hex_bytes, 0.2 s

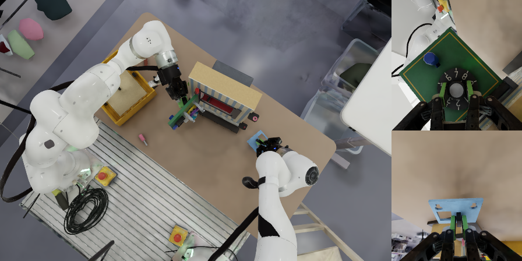R 292 1192 105, -30 86 41, -77 3 -63, 9. L -56 1077 263, 36 31 -88, 42 79 45, 33. Camera 1267, 0 99 14, 100 0 0

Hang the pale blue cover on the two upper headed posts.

7B285E7B77F57AF63AFFF800800800800800800FEF
